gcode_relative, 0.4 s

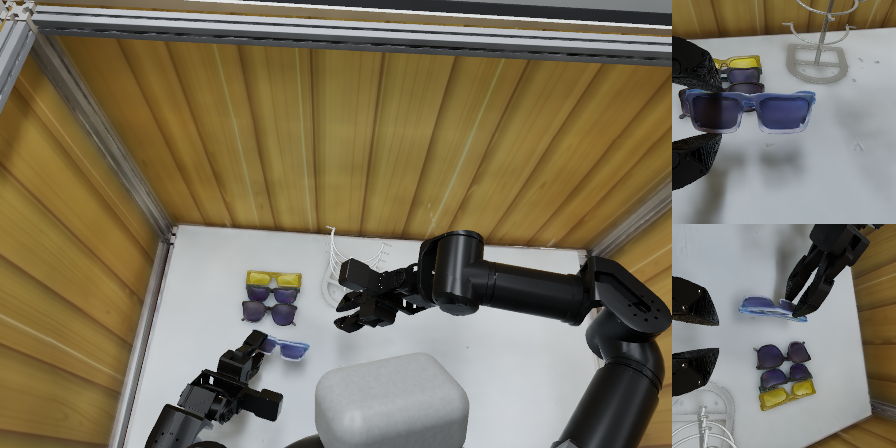R 355 42 199, 4 55 -83, 98 -17 -7, 22. L 315 217 88, 61 -31 -73, -72 18 -67, 40. Camera 41 60 1270, 45 -1 -89, 2 -100 1

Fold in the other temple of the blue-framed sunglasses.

T1 G91 G1 X-4.8 Y-12.6 Z3.1 A-0.8 B-2.3 C3.0 S23.0
T2 G91 G1 X5.2 Y14.4 Z-14.8 A1.1 B5.9 C3.1 S29.7
